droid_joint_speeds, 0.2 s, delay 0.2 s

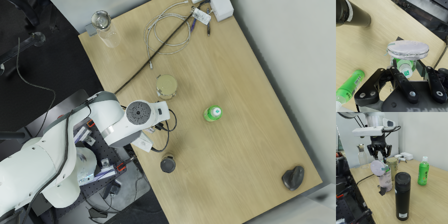R joints -1 -21 -4 -160 -2 140 -29, 363 -32 223, -1 -2 -100, -42 91 -1, 48. Camera 399 -127 1361, 4 6 -100, 81 -58 0

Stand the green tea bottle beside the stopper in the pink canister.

[0.00, -0.05, -0.03, -0.03, -0.02, -0.02, 0.00, 0.44]
